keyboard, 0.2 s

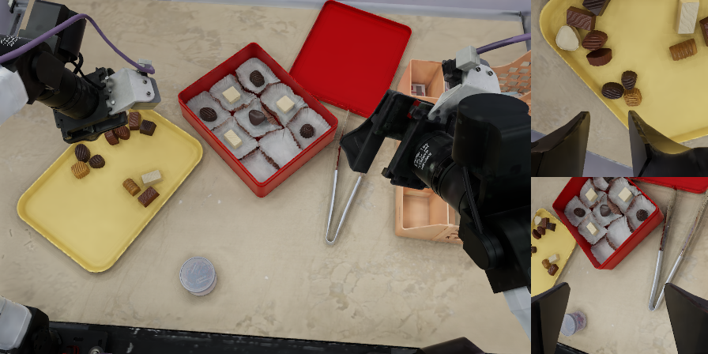R 154 545 274, -28 56 78, 90 43 2, 87. L -285 681 379, 17 96 24, 29 18 -94, 37. Camera 808, 1 92 39, 100 -1 0

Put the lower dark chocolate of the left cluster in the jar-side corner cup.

L> a12 f21 s7 k1 e2 x1
